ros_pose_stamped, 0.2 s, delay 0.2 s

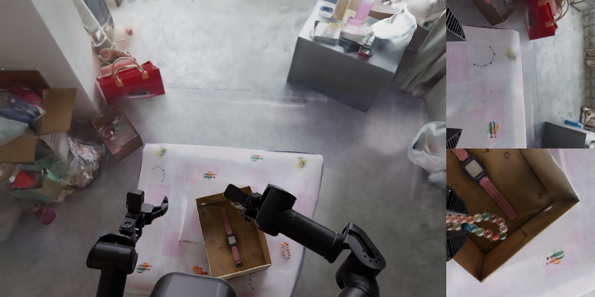R 449 -117 183, 22 22 -95, 93 -35 14, 19. L 469 227 204, 80 -12 -58, -14 -99 2, 94. Camera 78 -49 1401, 45 2 -89, 8 -100 1
right_pose: {position: {x: 0.4489, y: -0.1170, z: 0.1834}, orientation: {x: -0.807, y: -0.569, z: -0.156, w: 0.025}}
right_gripper: {position: 0.0187}
left_pose: {position: {x: 0.4690, y: 0.2275, z: 0.2042}, orientation: {x: 0.888, y: -0.058, z: 0.454, w: 0.039}}
left_gripper: {position: 0.0944}

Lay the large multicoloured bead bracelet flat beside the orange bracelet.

right_pose: {position: {x: 0.4503, y: -0.1688, z: 0.1829}, orientation: {x: -0.835, y: -0.523, z: -0.173, w: 0.017}}
right_gripper: {position: 0.0000}
